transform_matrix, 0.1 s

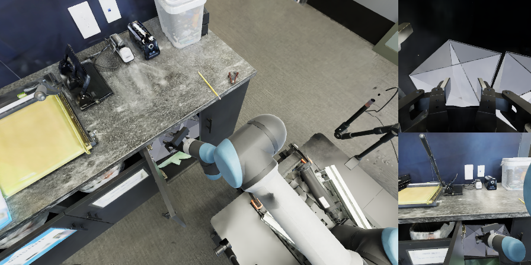R 755 262 184, 79 30 -53, 36 -93 0, 40. Camera 298 384 1147, 37 -25 -89, -56 -83 0
matrix: 0.496 0.359 0.791 0.755 0.193 -0.933 0.303 0.262 0.847 0.003 -0.532 0.184; gripper: 0.040

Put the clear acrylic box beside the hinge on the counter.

matrix: 0.423 0.554 0.717 0.772 0.280 -0.833 0.478 0.259 0.862 -0.002 -0.508 0.184
